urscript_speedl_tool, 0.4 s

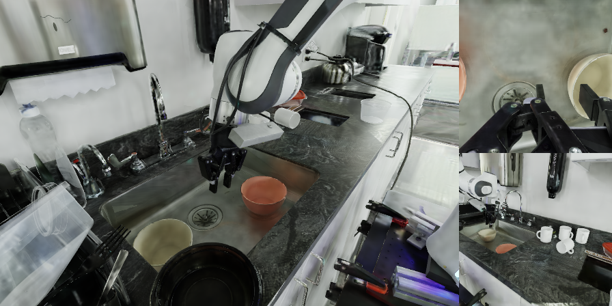R -33 370 496, -15 98 -12, -71 -19 -67, 41. Camera 570, -1 49 87, 100 3 0

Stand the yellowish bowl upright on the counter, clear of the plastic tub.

speedl(in_tool([-0.055, 0.036, 0.072, -0.02, 0.04, -0.06]), a=5)
rq_move(131)
